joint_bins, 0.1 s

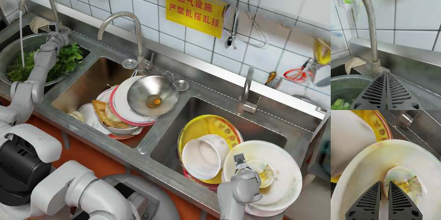R joints -111 -68 39 -123 25 -55 37, 468 -465 273, 55 6 -83, 57 -76 32, 23. L joints 27 28 -19 -35 -7 14 2, 763 734 318, 77 53 -35, 57 -82 0, 0. Camera -174 -462 1418, 53 30 -79, 50 -86 1

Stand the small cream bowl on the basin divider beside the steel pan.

128 128 129 128 128 128 129 33 126 129 128 133 129 126 127 0
